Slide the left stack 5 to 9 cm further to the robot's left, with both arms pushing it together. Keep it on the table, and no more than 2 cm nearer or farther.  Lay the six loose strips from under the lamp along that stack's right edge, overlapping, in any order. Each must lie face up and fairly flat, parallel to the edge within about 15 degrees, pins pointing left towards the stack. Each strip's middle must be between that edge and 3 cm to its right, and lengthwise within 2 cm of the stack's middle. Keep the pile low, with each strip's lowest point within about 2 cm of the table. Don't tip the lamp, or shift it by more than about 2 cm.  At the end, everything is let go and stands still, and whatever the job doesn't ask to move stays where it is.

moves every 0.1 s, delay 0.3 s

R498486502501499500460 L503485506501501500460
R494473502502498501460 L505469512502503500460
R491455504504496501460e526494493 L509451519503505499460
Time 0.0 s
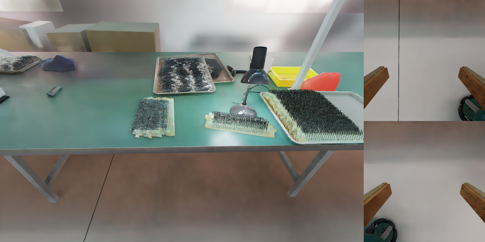C540 R598727297498592540600502499072e607639193 L391728281498591541600501502072e387636178 E500540

R489441505505494501460e536492495 L512436525504507499460
R491437506505493501460 L512431528504507500460
R488437506505494501471 L512431529504507500472
R487436507505494501483e528494511 L513431529505506499483
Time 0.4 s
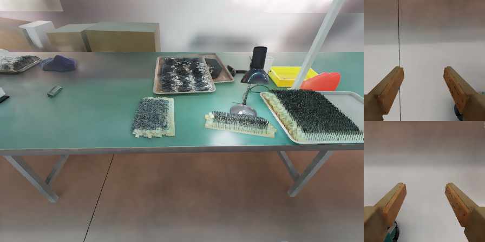C540 R595711299496590543600502504035e613638192 L393712287501590544600500498035e385636179 E500540

R487437507505494502494e535493518 L513431529505506499494
R486439507505494501500 L518434531505507499500
R480441507505494501500 L522437532505507499500
R473444509506494501500e512499535 L529441534505506499500
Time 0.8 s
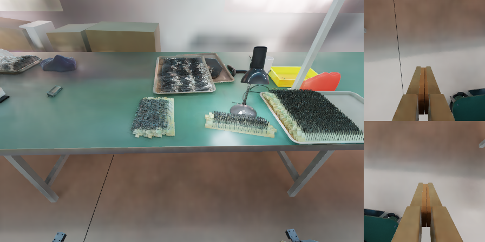C540 R591684301491587549599503513000e623636195 L399683298507588548599499488000e381639190 E500540

R469448509506493501500e512498542 L533445535505506499500
R465452509505493501500 L540449537505506499500
R459453509505493502500 L545453538505506499500
R452458510505493502500e477502549 L551459538505506499500
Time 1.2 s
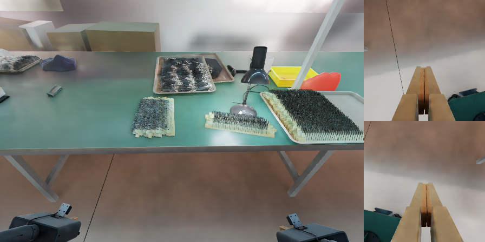C540 R581659305486583554598502521000e627635208 L410657311513585551597499478000e383642214 E500540

R447463510505494502500e472499550 L554463538504505499500
R444470510505494501500 L557469536504505499500
R442475509505494501500 L559473536504505499500
R439480508504494502500 L560481534503504500500
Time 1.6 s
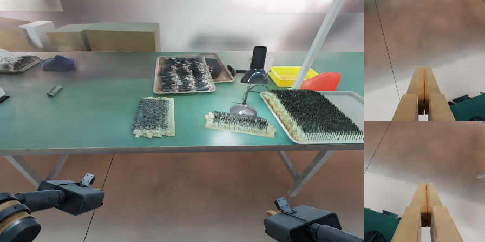C540 R564640309480579558595501530000e620636228 L430639327519581555595499469000e394639240 E500540

R437484508503495502500 L562484533503503500500
R436490507502496501500 L564490531502503499500
R436494506502496501500 L565494531502503499500
R435497506502496501500e449494502 L566497530502502500500
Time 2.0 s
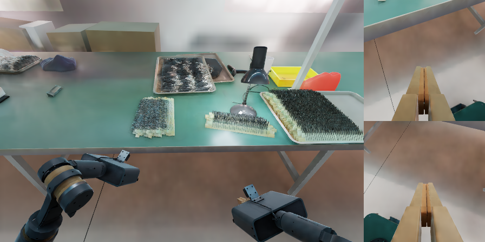C540 R539630314475574562593500538000e602635243 L457630342524579556592499462000e410630258 E500540

R434500506502497500500e447493496 L567498529502502500500
R447501503 L552499522
R462501502500498501500 L536497516501501500500
R481500500 L517498509
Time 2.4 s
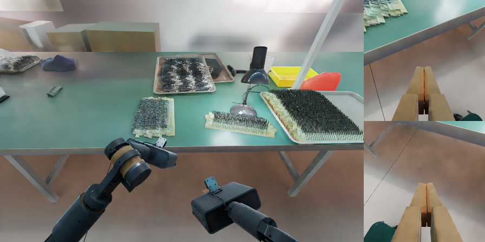C540 R512628318472571564591498542000e583631249 L486628355528577557591498458000e425620267 E500540

R495501498e493502493 L503499502
R498501498e496503492
R498502498
R499502498
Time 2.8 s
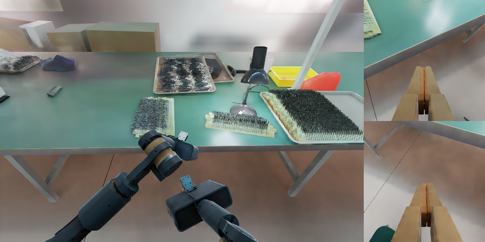C540 R499628320471571564590498543000e573629250 L501627360530577557590499456000e434612271 E500540

R499501498
hold
hold
hold
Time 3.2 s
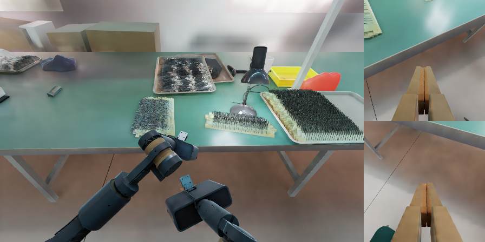C540 R499627319470571564590499543000e572629249 L500627360529577557590499456000e434612271 E500540

B505500501
B510500502
B515499502
B518499501
B519499501
B519499502
B519499502
